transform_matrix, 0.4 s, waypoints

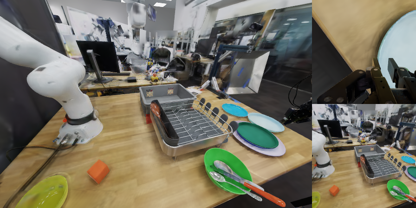R 484 -395 40, 19 39 -90, 46 77 44, 20. Camera 272 552 469, 80 -25 -55, -28 -96 2
matrix: -0.866 0.462 0.190 0.484 0.498 0.773 0.393 -0.395 0.035 0.435 -0.900 0.040; gripper: 0.020

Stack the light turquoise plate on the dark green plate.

matrix: -0.862 0.461 0.209 0.491 0.506 0.779 0.371 -0.395 0.008 0.426 -0.905 0.023
